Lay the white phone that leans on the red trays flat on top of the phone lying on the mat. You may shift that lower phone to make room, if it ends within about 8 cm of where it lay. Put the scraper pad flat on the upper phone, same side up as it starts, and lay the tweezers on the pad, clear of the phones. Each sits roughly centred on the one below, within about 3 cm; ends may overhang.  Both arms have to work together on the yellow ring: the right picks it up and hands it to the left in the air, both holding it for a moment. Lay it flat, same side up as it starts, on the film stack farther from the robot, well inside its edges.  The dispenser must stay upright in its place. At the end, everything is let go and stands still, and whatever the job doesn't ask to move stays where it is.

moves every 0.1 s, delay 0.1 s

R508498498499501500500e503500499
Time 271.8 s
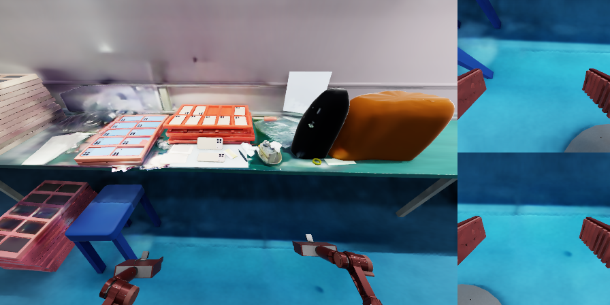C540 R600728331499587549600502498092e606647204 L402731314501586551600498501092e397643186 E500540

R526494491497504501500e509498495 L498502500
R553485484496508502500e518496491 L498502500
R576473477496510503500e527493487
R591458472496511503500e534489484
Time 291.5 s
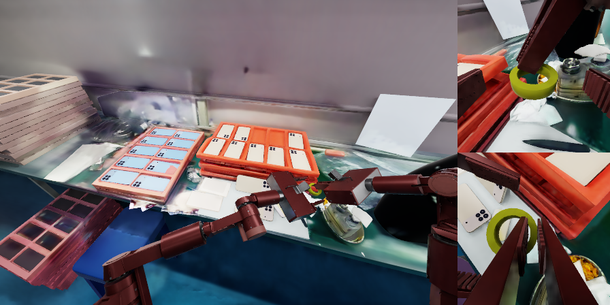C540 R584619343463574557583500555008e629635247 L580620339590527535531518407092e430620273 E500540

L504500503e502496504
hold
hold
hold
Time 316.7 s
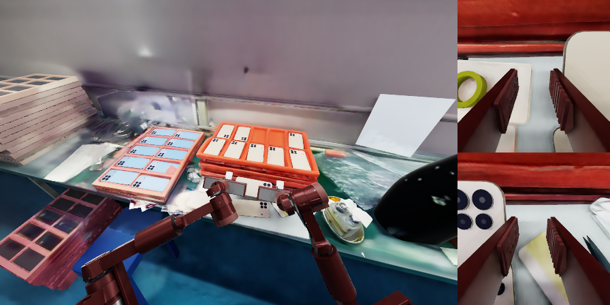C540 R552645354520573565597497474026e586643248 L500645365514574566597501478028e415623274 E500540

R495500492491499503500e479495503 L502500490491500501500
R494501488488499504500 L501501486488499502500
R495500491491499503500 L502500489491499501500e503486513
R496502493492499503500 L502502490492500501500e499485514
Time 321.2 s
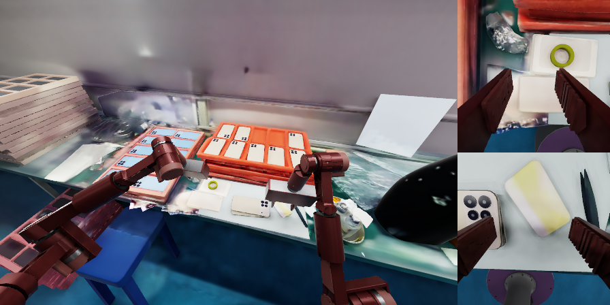C540 R554646336503598518598500481070e571633260 L461629361508590542598500481039e384601290 E500540

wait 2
R500501501500498500500e502500500
R502503504502491500500e507503499
R504504507504484501500e514506496
R505504509505478502500e520508495
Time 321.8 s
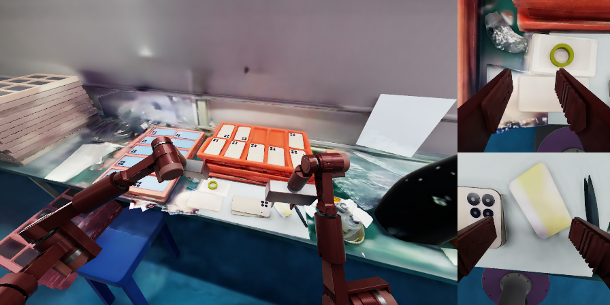C540 R553646337501598520600501491070e573634260 L462629361508590542598500480039e384601290 E500540

R506504509507475501500e524508494
R505503508508475501500e524509492
R504502506507478501500e522507492
R503501504506483500500e518505494
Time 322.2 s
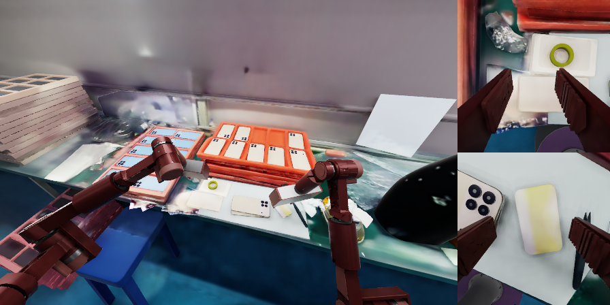C540 R555647341490595528596502528070e581637257 L462629361508590542598500480039e384601290 E500540

R503500503504489500500e511503496
R501500501501496500500e504501499
hold
hold
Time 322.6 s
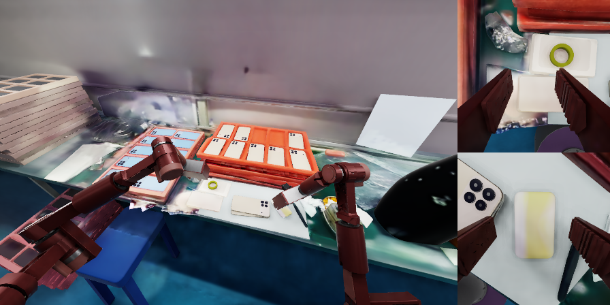C540 R556648342486594531591500541070e586639255 L461629361508590542598500480039e384601290 E500540

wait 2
R500506501
R501512503
R501514503
R500510502
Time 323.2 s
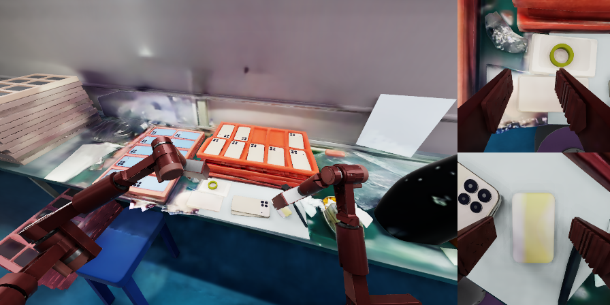C540 R556649343486594532592500540070e586639255 L461629361508590542598500480039e384601290 E500540

R500510501
R500512500
R500510499e495503491
R500507500e494502493
